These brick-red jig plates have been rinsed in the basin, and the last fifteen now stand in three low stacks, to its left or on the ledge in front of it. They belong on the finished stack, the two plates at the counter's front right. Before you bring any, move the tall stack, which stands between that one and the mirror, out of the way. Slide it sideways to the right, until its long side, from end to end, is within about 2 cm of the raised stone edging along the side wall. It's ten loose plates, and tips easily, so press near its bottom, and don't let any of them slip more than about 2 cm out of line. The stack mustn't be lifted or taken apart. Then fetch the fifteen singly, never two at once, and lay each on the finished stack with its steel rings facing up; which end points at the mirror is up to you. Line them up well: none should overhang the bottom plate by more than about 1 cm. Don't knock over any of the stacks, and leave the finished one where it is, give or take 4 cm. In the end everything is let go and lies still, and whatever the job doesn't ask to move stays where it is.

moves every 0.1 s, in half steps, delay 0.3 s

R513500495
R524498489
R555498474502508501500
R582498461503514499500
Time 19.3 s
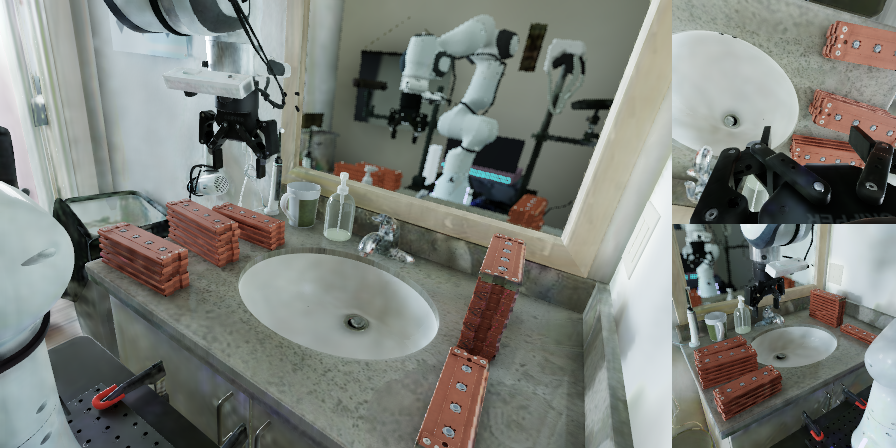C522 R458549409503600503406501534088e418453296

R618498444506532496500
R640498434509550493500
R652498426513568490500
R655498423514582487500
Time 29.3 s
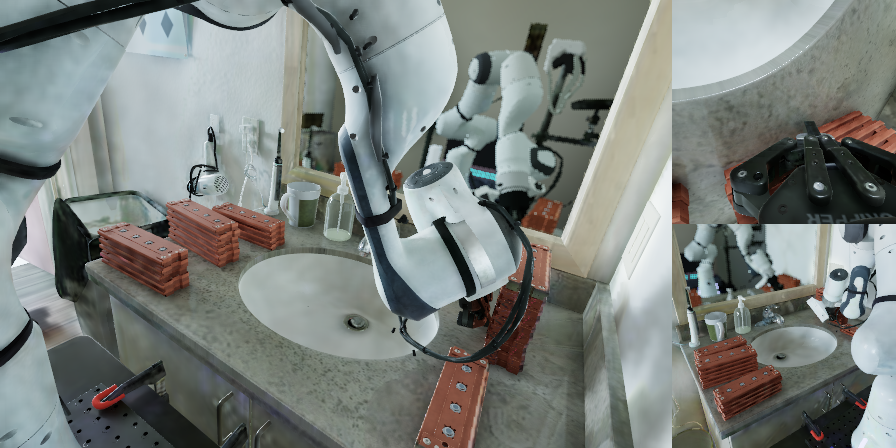C522 R581599384553582521545452575000e477477333

R541520455489506500500
R541520455489506500500
R541518455489508500500
R541520455491508501500
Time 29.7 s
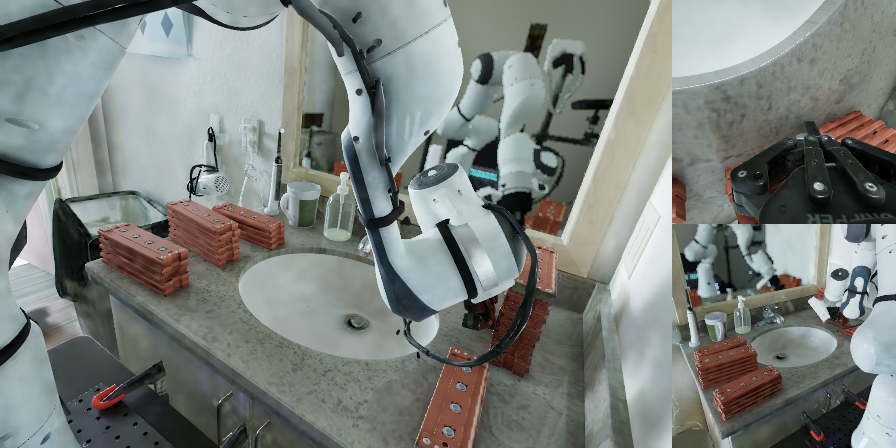C522 R583599383554582520546452575000e478477332

R537520459491506501500
R534522460491506501500
R529520462489506500500
R528522466489506500500
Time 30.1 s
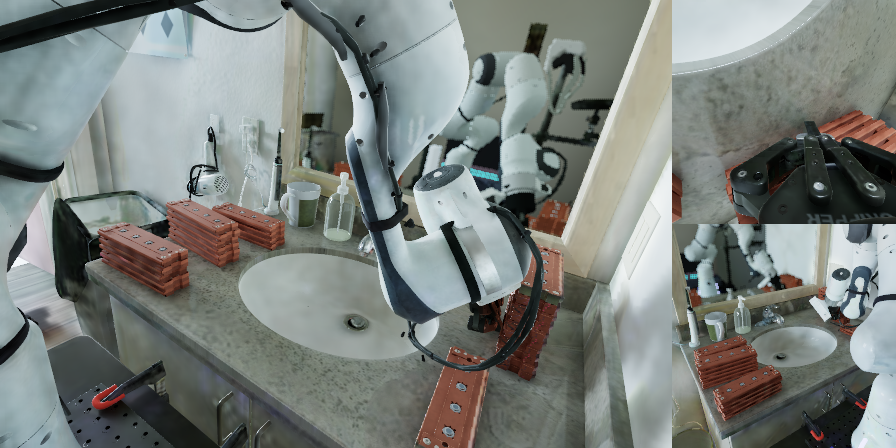C522 R585599381554582520546452574000e479477331

R500500500500500500500
hold
hold
hold
hold
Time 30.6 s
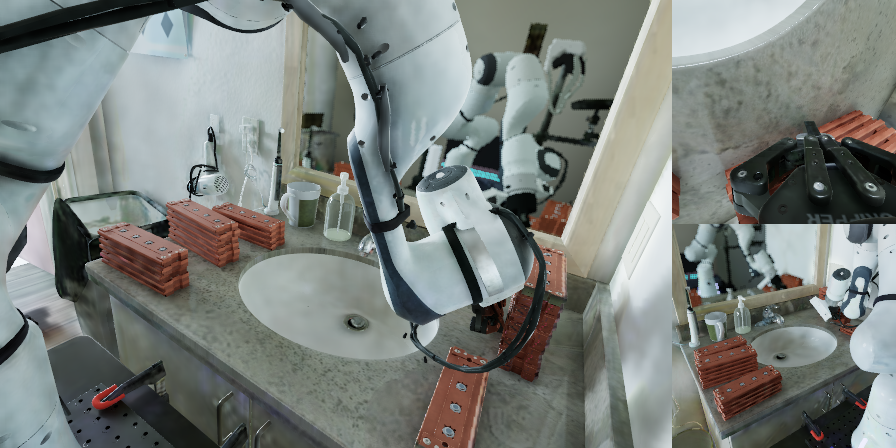C522 R585599381554582520546451574000e480478331

hold
hold
hold
hold
hold
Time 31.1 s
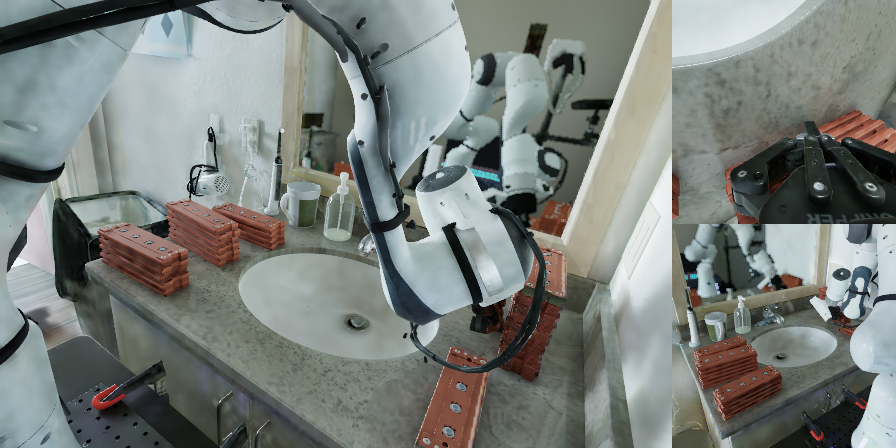C522 R585599381554582520546451574000e480478331

hold
hold
R502500494
R507504490
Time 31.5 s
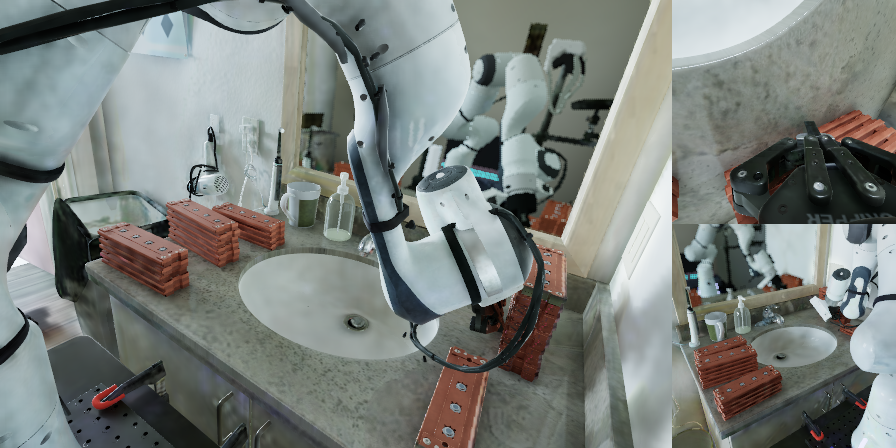C522 R585599381554582520547451574000e480478331

R510506487497502501500
R514508482
R516508478
R520508474496504500500
